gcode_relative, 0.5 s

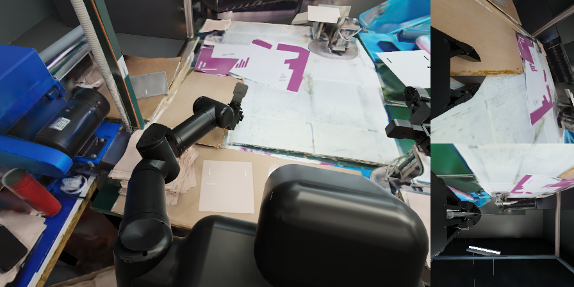R 656 -371 308, 99 13 0, 0 0 100, 2. L 724 198 24, 73 9 -67, -8 -97 -22, 60. Camera -64 100 802, 61 13 -78, 21 -98 0

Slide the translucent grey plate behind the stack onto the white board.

T1 G91 G1 X0.0 Y0.0 Z0.0 A0.0 B0.0 C0.0 S0.0
T2 G91 G1 X-3.5 Y12.1 Z-5.9 A0.4 B0.1 C0.3 S60.5
